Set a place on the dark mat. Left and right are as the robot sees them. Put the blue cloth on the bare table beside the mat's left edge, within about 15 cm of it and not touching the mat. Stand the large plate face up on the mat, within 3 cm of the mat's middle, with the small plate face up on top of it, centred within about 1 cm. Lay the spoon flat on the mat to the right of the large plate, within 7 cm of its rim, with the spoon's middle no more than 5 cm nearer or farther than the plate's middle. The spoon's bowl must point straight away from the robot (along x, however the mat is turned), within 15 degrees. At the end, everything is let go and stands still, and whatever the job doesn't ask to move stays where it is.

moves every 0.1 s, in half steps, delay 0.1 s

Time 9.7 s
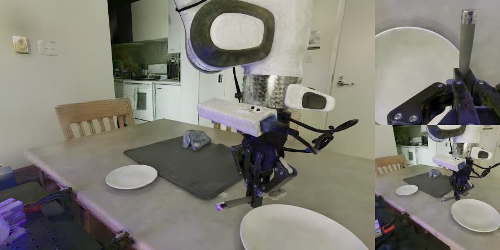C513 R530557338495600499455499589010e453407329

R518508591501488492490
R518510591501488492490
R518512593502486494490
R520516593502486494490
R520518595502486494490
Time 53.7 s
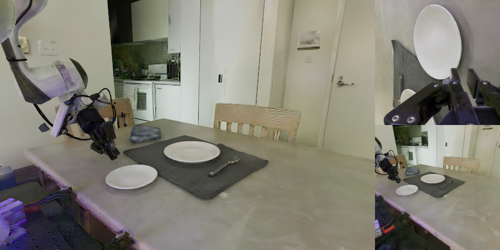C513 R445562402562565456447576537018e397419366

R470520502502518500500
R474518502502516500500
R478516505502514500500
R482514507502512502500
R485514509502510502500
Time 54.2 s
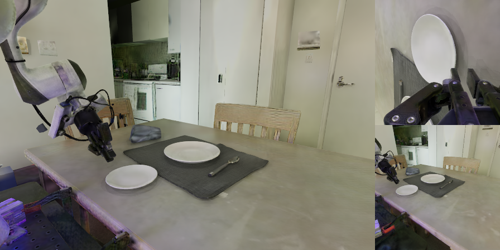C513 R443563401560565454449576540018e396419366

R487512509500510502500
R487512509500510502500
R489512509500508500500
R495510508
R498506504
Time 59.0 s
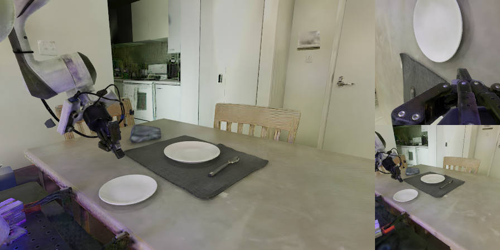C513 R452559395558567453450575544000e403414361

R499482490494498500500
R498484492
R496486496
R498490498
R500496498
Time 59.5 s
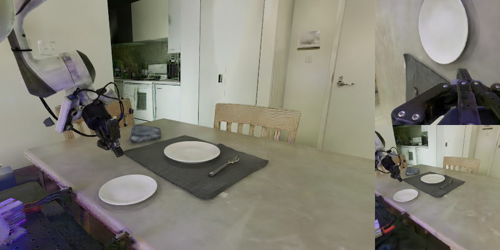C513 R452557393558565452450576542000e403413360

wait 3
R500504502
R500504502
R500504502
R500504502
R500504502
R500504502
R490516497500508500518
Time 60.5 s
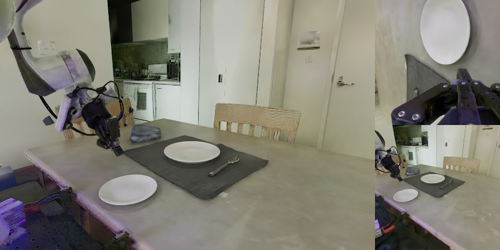C513 R452556393558565452450576542000e403412360

R481526491500516500518
R475534486500520500515
R475538488500522500506
R476536494500520498500
R478534497502518498500
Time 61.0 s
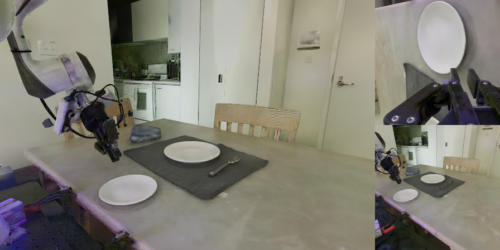C513 R450560390554565447453576545019e402414362

R478530499502516500500
R480528499502516500500
R480528499502518500500
R480528501502516500500
R484524503502514500500
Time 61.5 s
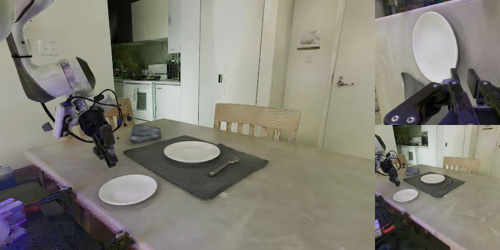C513 R448563388551565444456576548019e401416364

R486520505502510500500
R488516507502510500500
R488514507502508500500
R488512507502508500500
R488512505502508500500
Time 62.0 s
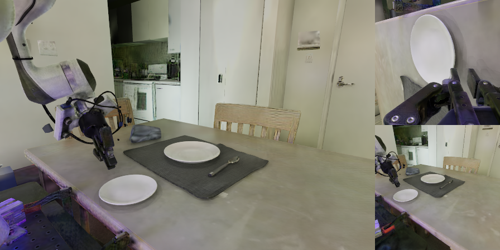C513 R447564388550565443457576549019e401417365

R490512505500506500500
R494508502
R498504502
hold
R500496498
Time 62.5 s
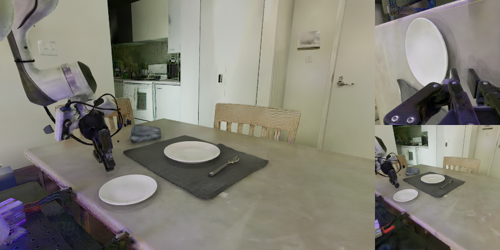C513 R446566389549566442458576550019e401418367

R500494498
R500494498
R500496498
R500496498
hold
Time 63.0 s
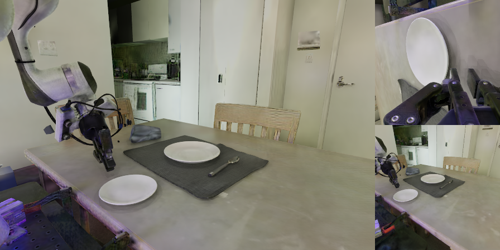C513 R446565389549565442458576550019e401419367

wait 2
R509504489
R521510477
R532518466
R541524457
R544526461
R542526467
R538524474504494500500
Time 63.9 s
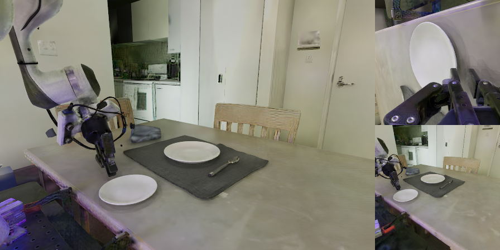C513 R450567382547564440459577549019e403419367

R535522478504494500500
R533520480506494500500
R531518480506494500500
R525516484504494500500
R521512491504494500500
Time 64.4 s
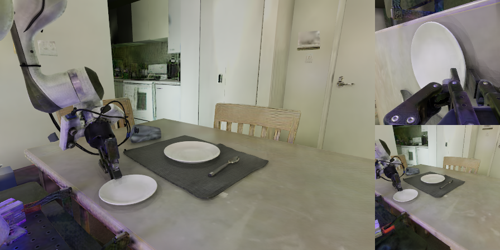C513 R454569379547564440459577550019e404419368

R516512495504494500500
R516512495504494500500
R516512495504496500500
R516512495504496500500
R512512497504496500482
R508512498504496500482
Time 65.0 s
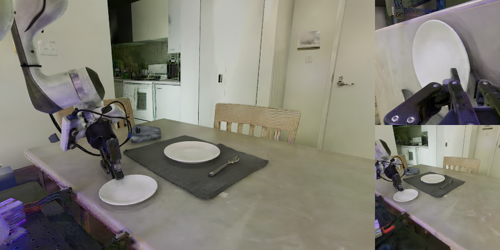C513 R455569379548565441459576550016e404419368

R506510496504498500485
R506504498502498500494
R502504502502500500494
R500504504502500500494
R498492504
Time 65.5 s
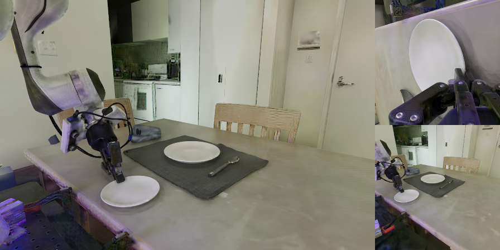C513 R456570378549565441459576550006e404418367

R498480504
R498458504
R498438504
R496418502
R494404498
R492416497
R492436493
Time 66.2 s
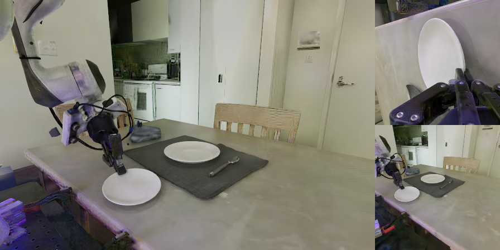C513 R457563380549567444459574552005e406414363

R493452488494498500496
R497462486492498500496
R499468488492498499496
R499468490492498499496
R500470492492500499496
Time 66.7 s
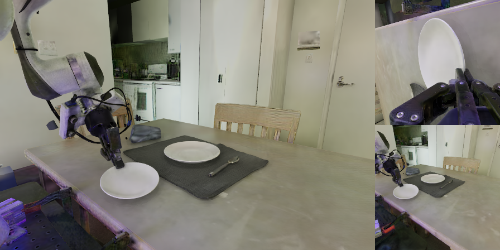C513 R456560379549567444458574552005e407411359

R500476494494500500496
R500486496
R502494498
hold
R500504498
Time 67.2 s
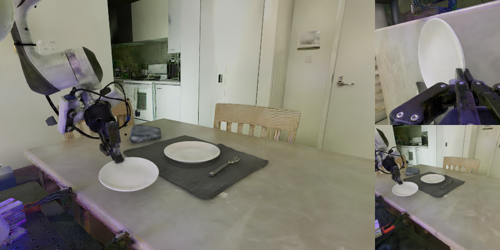C513 R456556378549566442458575550005e407409356

R500506498
R498506498
R498504500
R498504500
R498504502
R498504502
R498504502
R511492517500488502496
R524478533502474504496
R539468552504460506496
R550460567507452510496
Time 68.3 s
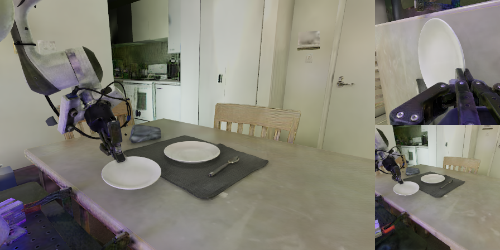C513 R460554382555565448452576544005e409408355

R555460573507450512496
R555462571507450514496
R554472569507450514496
R554480569507450514496
R554488569507452514496
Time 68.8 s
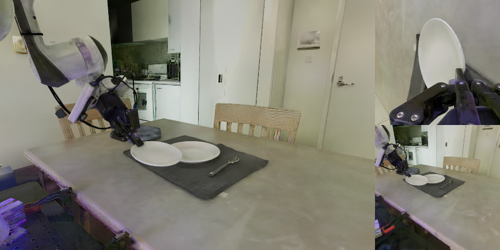C513 R469549395564569466438572530005e412406351

R554494569505454514496
R555498571505454512496
R557498575505454512496
R557500581505454512496
R557502581505454510496
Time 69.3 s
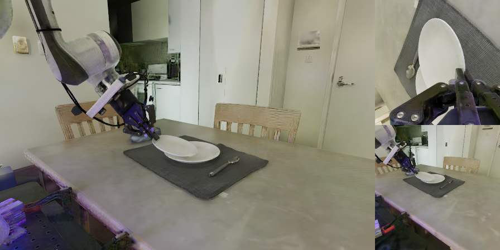C513 R479549406565574485427567512005e416405350

R544504565504464508496
R540508558502468506496
R531510552502470506496
R529510550502470504496
R527510546502474504496
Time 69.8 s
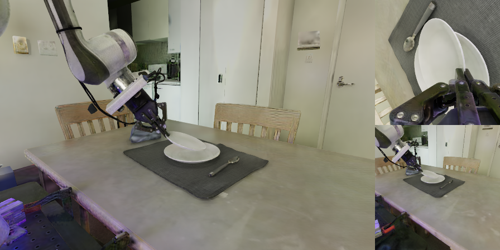C513 R486549415564577499423564499005e419406351

R522510539502478504496
R518508535502480504496
R516508533502482504496
R516508531502482504496
R516508531502482504496
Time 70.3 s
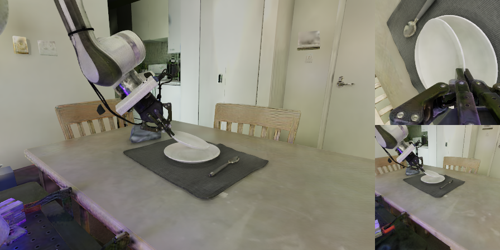C513 R489550419563578505423563492005e420408354

R516508531502482504496
R514506525502486504496
R509504519502490502496
R505504516502492502496
R501504516502494502496
